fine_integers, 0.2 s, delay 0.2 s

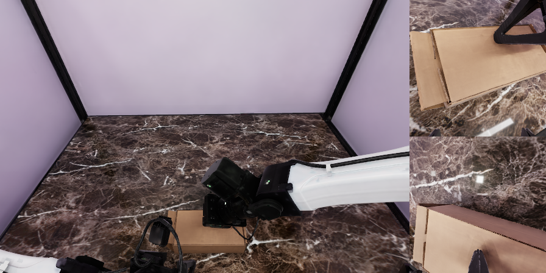R 193 -4 66, 28 46 -84, 14 -89 -44, 0. L 91 70 61, 61 -45 -65, -34 -89 30, 70. Camera -87 1 580, 76 0 -65, 0 -100 -1
19330,-391,6612,-26352,-955,-4266,0,9074,6966,6107,25090,-2834,10110,6964

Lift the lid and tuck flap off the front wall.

18915,279,5927,-26097,-964,-3686,0,8994,7053,6014,25112,-2836,10040,7030
